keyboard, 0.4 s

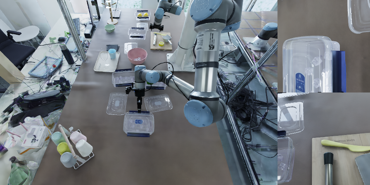R 184 874 1470, 0 86 51, 99 8 -14, 88. L 1 926 508, -2 79 -61, 4 61 79, 32. Camera 1015, 0 81 59, 100 0 0

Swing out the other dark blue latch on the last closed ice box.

L> d1 x1
